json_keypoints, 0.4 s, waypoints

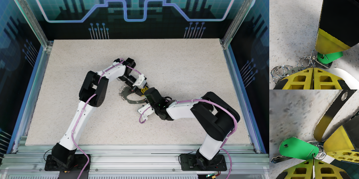R 327 -89 32, 69 13 -71, 46 67 58, 3. L 358 -62 18, -47 -77 -43, -85 52 -2, 2. Camera -159 -2 953, 50 1 -86, 0 -100 -1
{"right": {"points": [243.3, -105.0, 116.7, 321.1, -97.3, 25.0, 331.9, -81.7, 38.4]}, "left": {"points": [414.0, 30.6, 69.8, 348.4, -56.4, 18.3, 367.5, -68.2, 18.6]}}

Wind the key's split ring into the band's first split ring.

{"right": {"points": [238.1, -121.1, 108.3, 320.3, -93.4, 24.8, 328.0, -81.4, 38.8]}, "left": {"points": [414.1, 29.1, 67.7, 349.4, -59.1, 17.2, 366.6, -69.4, 17.2]}}
